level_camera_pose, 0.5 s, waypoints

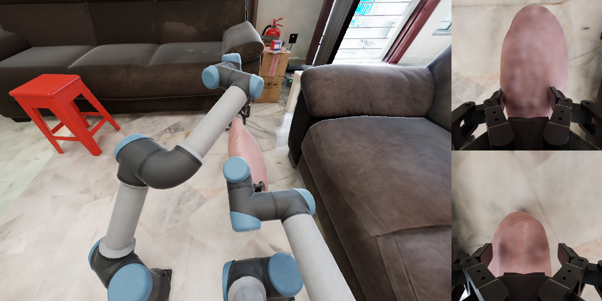R 89 655 353, 23 94 24, -97 25 -7, 85. L 51 532 674, 11 97 -21, 99 -11 0, 55. Camera 914, -1 74 68, 100 1 0
R522664338523594524403525493085 L513633419511597479599489500055

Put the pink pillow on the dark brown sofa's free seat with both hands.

R523669340523594524404526493085 L513633419511597479599489500020
